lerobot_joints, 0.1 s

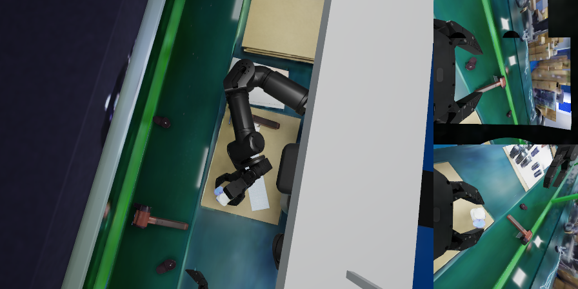R joints -83 -27 89 -138 -133 23 -73, 267 106 187, 34 46 -82, 76 -64 -4, 76. L joints 33 45 68 -134 44 67 -46, 374 454 242, 75 -31 -59, -37 -93 1, 108. Camera 297 104 1308, 4 -17 -98, -98 -22 0
{"right_j1.pos": -82.8, "right_j2.pos": -27.2, "right_j3.pos": 88.6, "right_j4.pos": -138.1, "right_j5.pos": -132.8, "right_j6.pos": 22.9, "right_j7.pos": -73.1, "right_grip.pos": 70, "left_j1.pos": 33.2, "left_j2.pos": 44.8, "left_j3.pos": 68.2, "left_j4.pos": -133.5, "left_j5.pos": 44.2, "left_j6.pos": 66.7, "left_j7.pos": -46.5, "left_grip.pos": 100}

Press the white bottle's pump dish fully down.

{"right_j1.pos": -85.6, "right_j2.pos": -23.1, "right_j3.pos": 91.8, "right_j4.pos": -137.6, "right_j5.pos": -130.5, "right_j6.pos": 21.0, "right_j7.pos": -73.0, "right_grip.pos": 71, "left_j1.pos": 33.2, "left_j2.pos": 44.8, "left_j3.pos": 68.2, "left_j4.pos": -133.5, "left_j5.pos": 44.2, "left_j6.pos": 66.7, "left_j7.pos": -46.5, "left_grip.pos": 100}
